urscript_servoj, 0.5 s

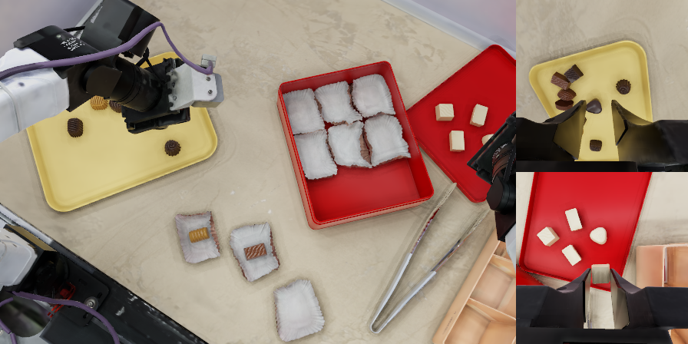R joints 13 120 91 -17 14 13, 529 -210 71, 69 -8 -72, -10 -99 1, 26. L joints 0 87 57 -40 15 50, 314 285 72, 33 -26 -91, -78 -62 -10, 39. Camera 153 -2 751, 22 14 -96, 53 -85 0
servoj([0.2312, 2.1009, 1.5874, -0.3024, 0.2363, 0.2330]) # right
rq_move(178) # right
servoj([-0.0071, 1.5103, 1.0029, -0.6939, 0.2574, 0.8640]) # left
rq_move(139) # left

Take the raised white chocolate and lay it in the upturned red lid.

rq_move(209) # right
servoj([-0.0812, 1.4482, 0.9482, -0.6674, 0.2413, 0.7778]) # left
rq_move(140) # left
